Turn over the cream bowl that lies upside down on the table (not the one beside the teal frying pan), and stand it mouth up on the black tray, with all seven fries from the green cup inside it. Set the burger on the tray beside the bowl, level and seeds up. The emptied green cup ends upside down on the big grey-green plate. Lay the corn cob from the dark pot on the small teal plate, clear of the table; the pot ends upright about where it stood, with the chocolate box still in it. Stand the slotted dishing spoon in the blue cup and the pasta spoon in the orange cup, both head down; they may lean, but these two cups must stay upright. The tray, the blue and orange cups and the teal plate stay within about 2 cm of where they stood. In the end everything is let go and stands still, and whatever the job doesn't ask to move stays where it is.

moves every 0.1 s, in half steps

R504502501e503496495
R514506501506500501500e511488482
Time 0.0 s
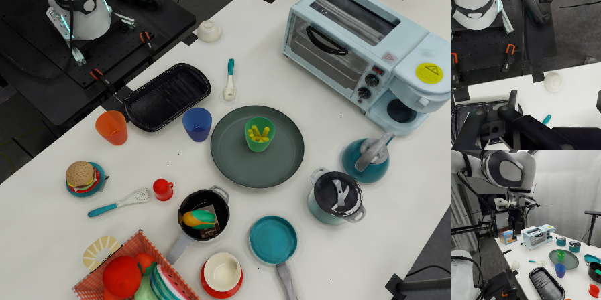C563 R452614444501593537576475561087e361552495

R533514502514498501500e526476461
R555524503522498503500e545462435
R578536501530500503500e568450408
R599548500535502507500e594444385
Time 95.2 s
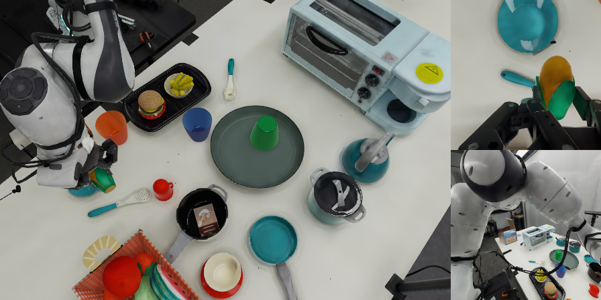C563 R431687327499600503573499568041e423560427

R438520542494528499490
R440520543494528499490
R441524539494530499490
R441528537492532498490
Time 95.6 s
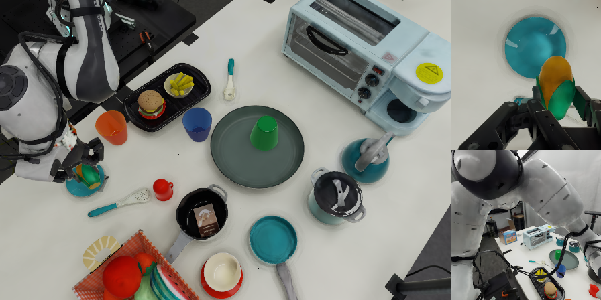C563 R420691331499600503583499555041e421559428

R446532534492534498490
R453534532494532499490
R467526525494524499490
R480528516494514500490
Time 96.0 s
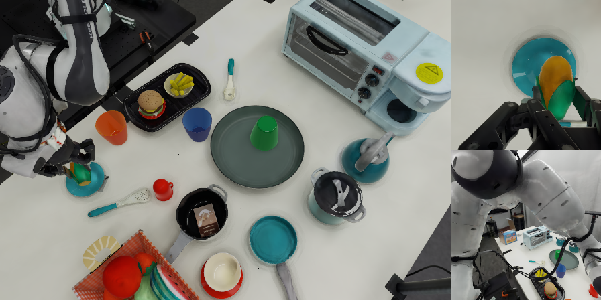C563 R414695335500600503590499544041e420559427

R489532510494508500490
R494532507494506500490
R495536503494502500490
R495534503
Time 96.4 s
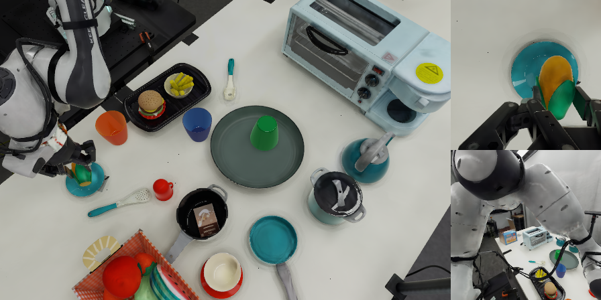C563 R413699336501600502592498540041e421560426

R494532500
R494526500495498503490
R494526500495498503490
R494526499495498503490
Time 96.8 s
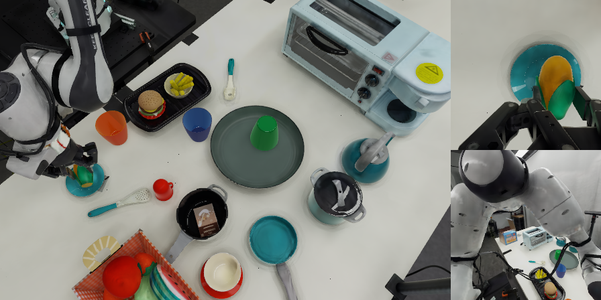C563 R413702337501600503592498539041e422561425

R495526497493498502490
R495520497493498502490
R493516494494496500490
R495510497494496500490
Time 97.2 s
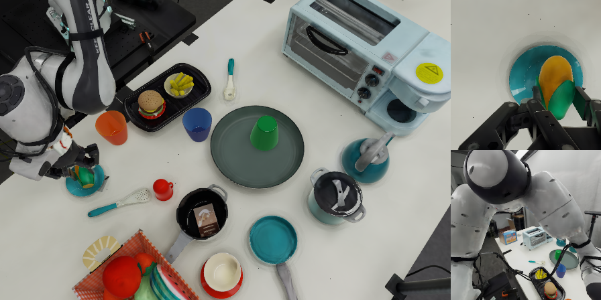C563 R413704337501600502592499539041e422562424

R495508495494496500490
R495508495496496501490
R495508495496496501490
R496506499496498501522
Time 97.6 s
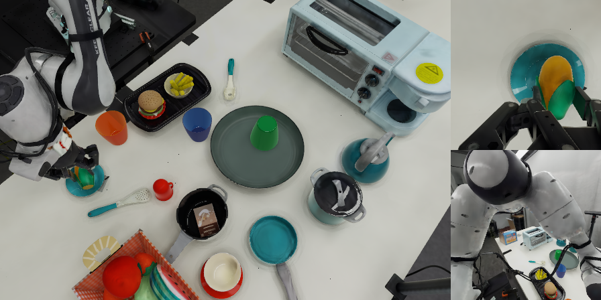C563 R413704336501600501592499540041e422562424

R496506501498498501522
R497504503498500501522
R499502504500500500515
R499500504500500500506
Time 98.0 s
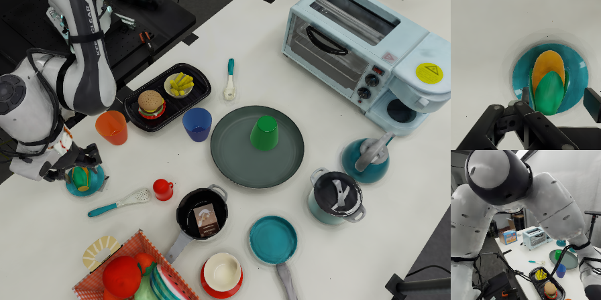C563 R412705336500600500591500541064e422562423

hold
hold
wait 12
R502464500
R502430500
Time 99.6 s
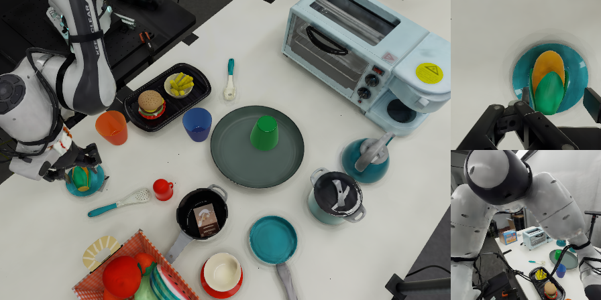C563 R412705336500600500591500541063e422562423

R501386502
R503354511
R509366515505490497500
R512392517504476493500
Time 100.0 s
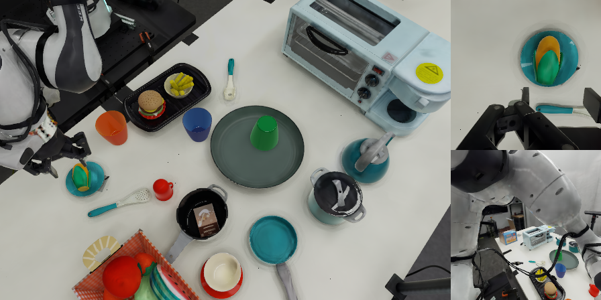C563 R413686333501600497589501545063e416554432

R511436515504464493474
R510468511503454495474
R510490500503448497478
R510500492503444497488
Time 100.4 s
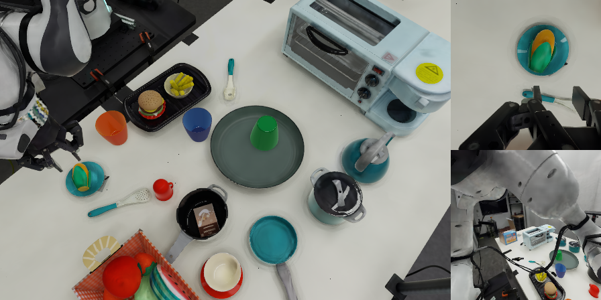C563 R415679333506600496577498564039e411551436

R516504485501444494500
R520502476502444492500
R522506468502444492500
R523510465502444492500
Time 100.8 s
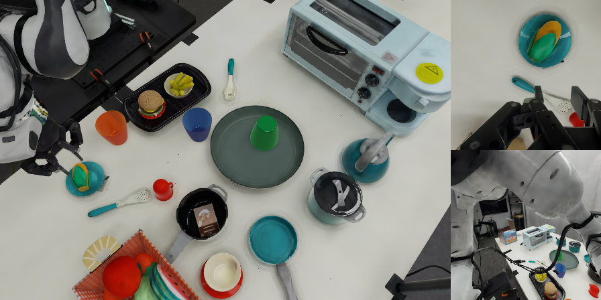C563 R418679331511599496556497583037e410552434

R524520461502444492500
R527526459504442493500
R527530457503442495500
R527534457503442495500
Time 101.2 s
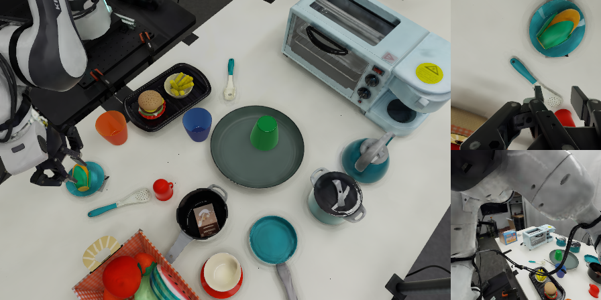C563 R421680327516599498533497594037e411554431

R527536457503444495500
R525538459504444493500
R524538461502444492500
R524540463502442490500
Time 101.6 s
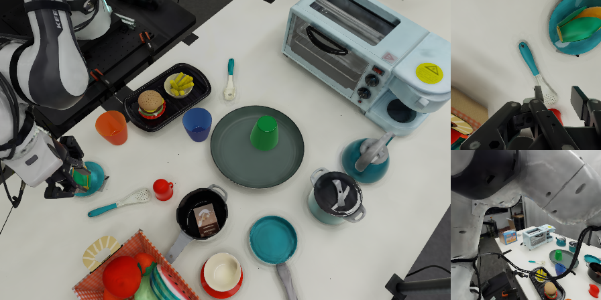C563 R424683323519598501504498600037e413558425

R521540466502444490500
R520538470504448493500
R516532475503460495500
R515532479505468495500
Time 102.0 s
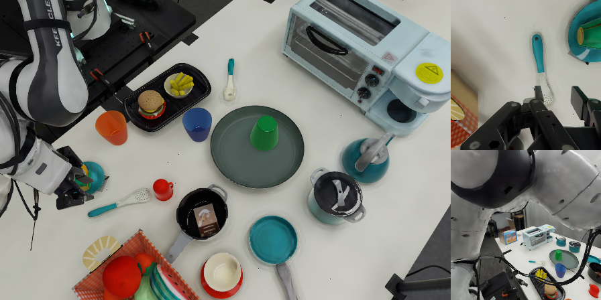C563 R426687319522597505477501597037e413562419

R514530485505472495500
R512532486505474495500
R509532488505476495500
R509532488505478495500
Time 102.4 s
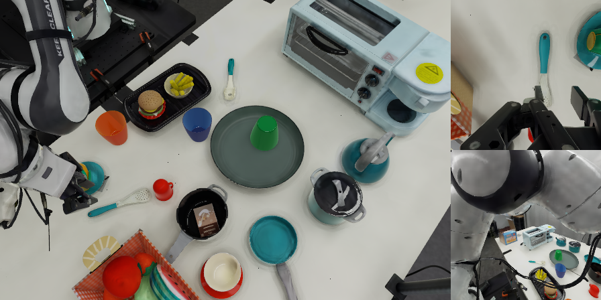C563 R427689318523597507464502593037e413564416

R508526492507486496500
R508520494507492498500
R508516494507496498500
R509514496507496498500
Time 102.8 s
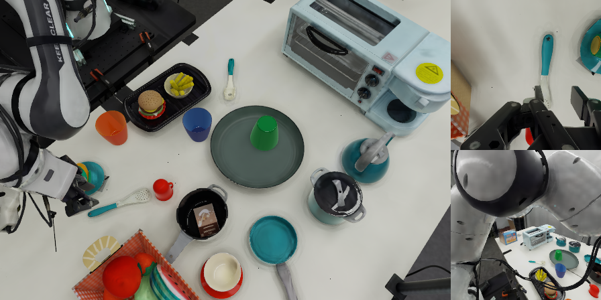C563 R427691317523597507461502592037e413566415

R509512496507498498500
R509514498507498498500
R505512495506498500500
R503510497
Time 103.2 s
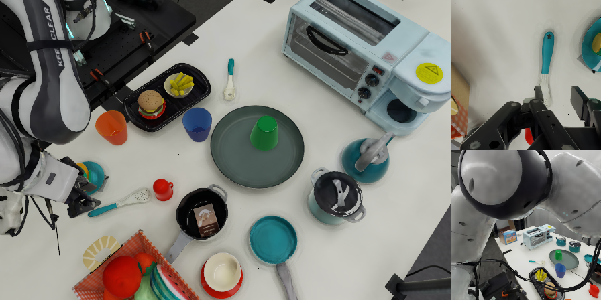C563 R428692317524597510460500592037e413567414

R501506496
hold
hold
R500496502
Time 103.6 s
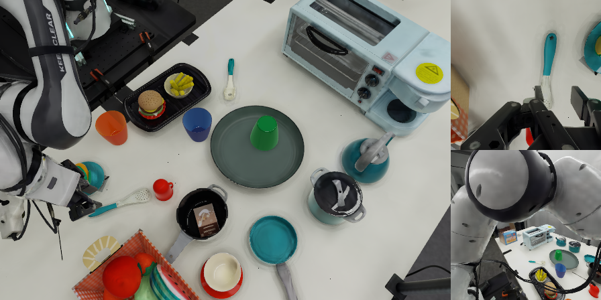C563 R428693316524597511459499591037e413568412

R499496504
R499496504
R499498504
R499498504
R499498504
R499498504
R499498504
R499498504
R499498504
R499498504
R499498504
R499498504
R499498504
R497518503
R496538501
R498556500
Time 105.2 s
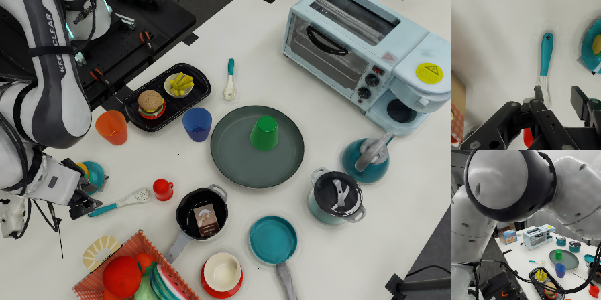C563 R428694318524596512459498591037e413569412

R501570494
R507576487
R510576484
R511566482494500499500
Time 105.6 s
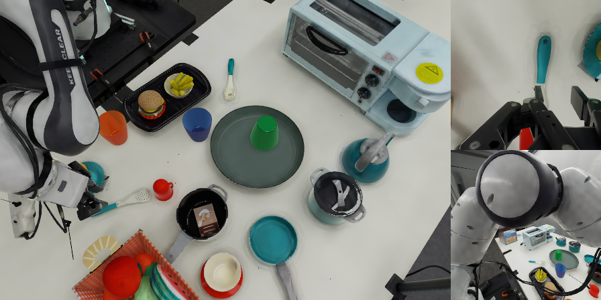C563 R429702320524596514460497592037e414571410

R509556482494500499500
R505548479494500499500
R503540478492500500500
R504538476492500500500
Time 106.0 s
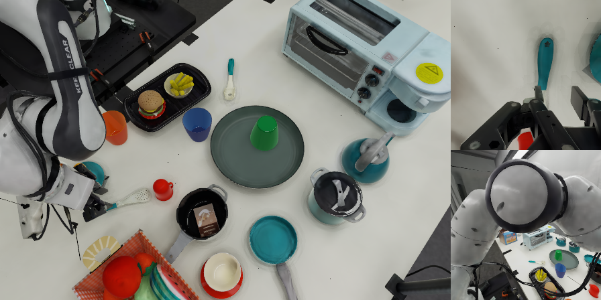C563 R430706320524596514460497592037e415573409

R504532476494500500500
R505532479494500500500
R503534478494500500500
R505534479494500500500
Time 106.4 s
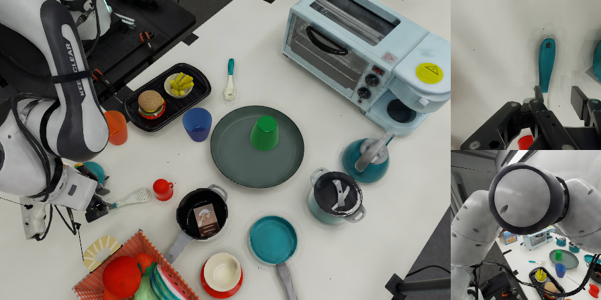C563 R430709321524596513460497592037e415574408

R503532478494500500500
R502528476494500500500
R502524476494500499500
R502520476494500499500
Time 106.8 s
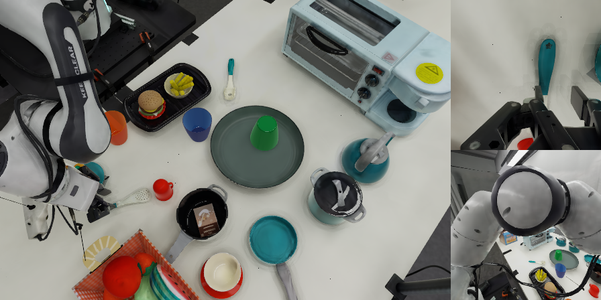C563 R431710321524596514461497592037e416575408

R500520475492498498500
R500520475492498500500
R501518478
R502514484
